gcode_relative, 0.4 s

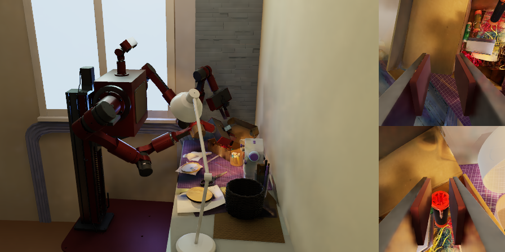R 569 121 124, 69 54 -48, 39 -84 -38, 15. L 529 267 197, 41 -7 -91, -57 -80 -20, 23. Camera 526 -1711 852, -10 93 -34, 99 11 0

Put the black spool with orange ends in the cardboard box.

T1 G91 G1 X2.0 Y7.8 Z-21.7 A3.9 B2.2 C2.0 S11.9
T2 G91 G1 X0.0 Y0.0 Z0.0 A0.0 B0.0 C0.0 S21.3
